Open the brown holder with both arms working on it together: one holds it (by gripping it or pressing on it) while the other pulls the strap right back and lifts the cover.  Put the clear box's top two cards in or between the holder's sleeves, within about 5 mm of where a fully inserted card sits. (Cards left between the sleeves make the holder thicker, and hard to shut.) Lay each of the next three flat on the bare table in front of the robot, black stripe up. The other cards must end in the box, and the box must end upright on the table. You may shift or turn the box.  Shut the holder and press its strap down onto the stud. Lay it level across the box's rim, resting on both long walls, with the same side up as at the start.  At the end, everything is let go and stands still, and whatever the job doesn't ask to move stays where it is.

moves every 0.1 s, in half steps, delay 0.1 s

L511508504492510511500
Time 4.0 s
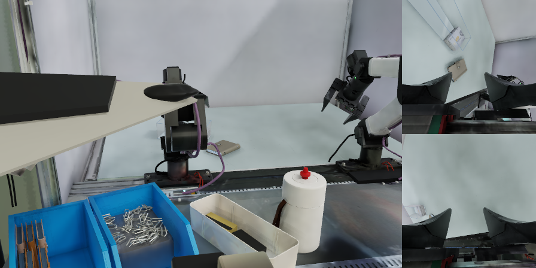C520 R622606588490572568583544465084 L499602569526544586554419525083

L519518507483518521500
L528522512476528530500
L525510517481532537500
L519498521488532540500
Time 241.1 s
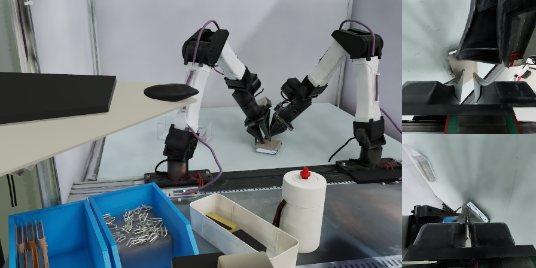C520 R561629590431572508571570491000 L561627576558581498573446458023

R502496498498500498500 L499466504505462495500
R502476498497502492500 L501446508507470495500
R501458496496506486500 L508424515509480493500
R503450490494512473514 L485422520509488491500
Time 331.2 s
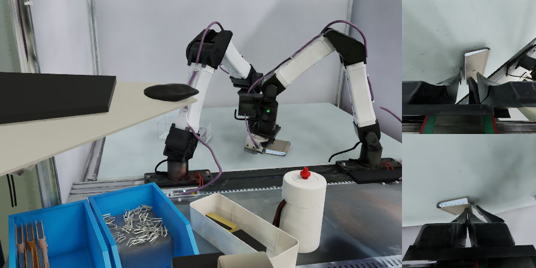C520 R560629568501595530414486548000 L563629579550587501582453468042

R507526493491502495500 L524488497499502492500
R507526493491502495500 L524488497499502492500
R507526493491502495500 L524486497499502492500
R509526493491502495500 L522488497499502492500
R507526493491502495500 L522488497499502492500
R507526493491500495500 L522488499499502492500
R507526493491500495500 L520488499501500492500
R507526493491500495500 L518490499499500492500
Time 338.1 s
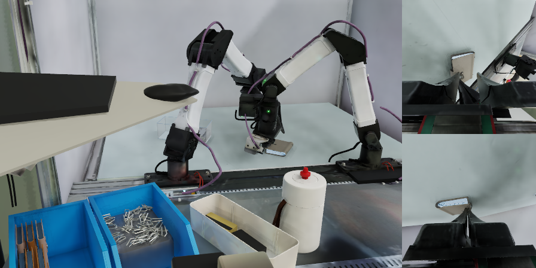C520 R561630569502595531414486549000 L572623579562578499573441466043

R503526490492498497500 L447550498498492529500
R503524490492498497500 L451550495498492531500
R503524490492500497500 L447552494496492531500
R503526490492500497500 L443552494496490531500
R503524490492498497500 L443550494496490531500
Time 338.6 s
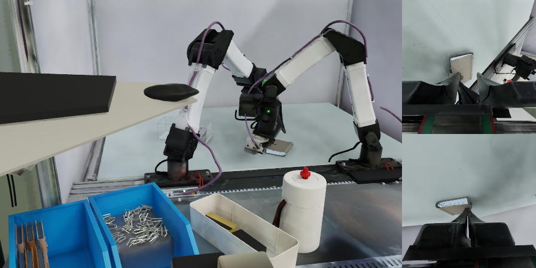C520 R561630569502595531414486549000 L573623580563578500573441465043

R503524490492498497500 L443550494496490531500
R503524490492500497500 L441552495496490531500
R503524490492500497500 L441552495496490531500
R503524490492498497500 L443550494496492531500
R503524490492498497500 L443550494496492531500
R503524490492500497500 L444548492494492529500
R503524490492500497500 L448542487494494525500
R503524490492498497500 L453536485491496524500
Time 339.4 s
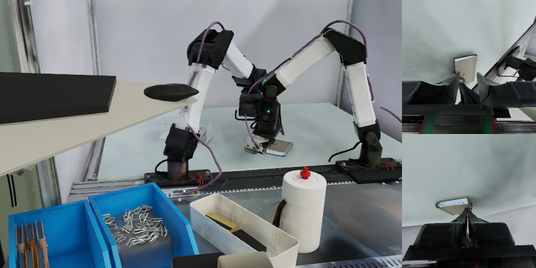C520 R561630569502595531414486549000 L571625581560580504576445466042

R503524490492498497500 L461528482489498520500
R503524490492500497500 L469520478488500516500
R503526490492500497500 L476512475488500512500
R503524490492498497500 L482508474487500508500
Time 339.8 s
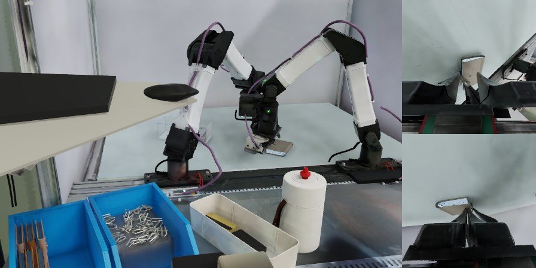C520 R561630569502595531414486549000 L568628583555583507580450466042

R503524490492498497500 L484506474487500508500
R503526490492500497500 L486504474487502506500
R503526490492500497500 L486504474487502506500
R503524490492498497500 L486504474487500506500
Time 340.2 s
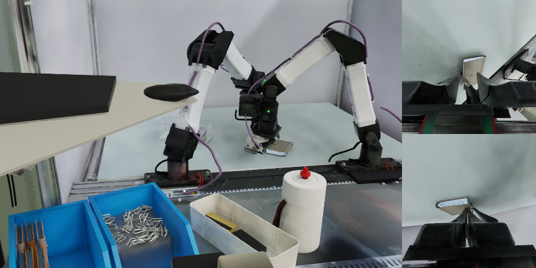C520 R561630569502595531414486549000 L568628583555583507580450466042

R503524490492498497500 L486504474487500506500
R503524490492500497500 L488504473487500506500
R503526490491498495500 L503496490
R503524490491498495500 L528478524512500486500
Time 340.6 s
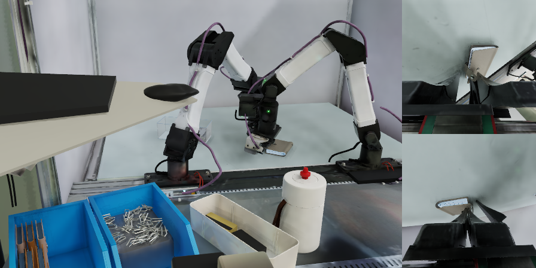C520 R561630569502595531414486549000 L562631576547588497584454472042

R503524490492498497500 L500500500500500500500
R503524490491498495500
R503524490491498495500
R503524490491498495500
R503524490491498495500 L500490502507500493500
R503524490492498497500 L502482502512500486500
R503524490492498497500 L503478506512500486500
R503524490491498495500 L504472512510502488500
R503524490491500495500 L504474516505502493500
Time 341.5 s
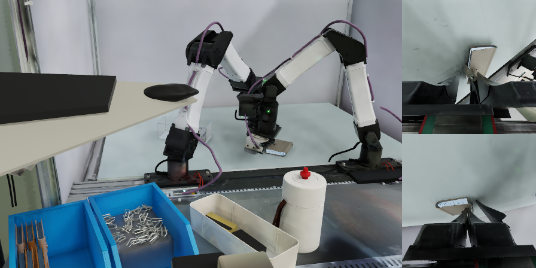C520 R561630569502595531414486549000 L562631576550587500583453470042

R503524490492498497500 L507474521505502493500
R503524490491498495500 L509474521505502493500
R503524490491498495500 L514476524507502493500
R503524490491498495500 L516482528507502491500
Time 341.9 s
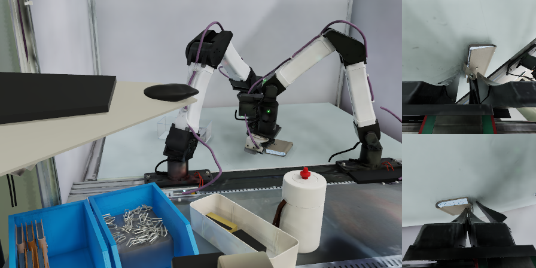C520 R561630569502595531414486549000 L562630576549587499583453471042

R503524490492500497500 L517484530509502491500
R503524490491498495500 L516484528509502491500
R503524490491498495500 L514484528511502492500
R503524490491498495500 L514484528511502492500
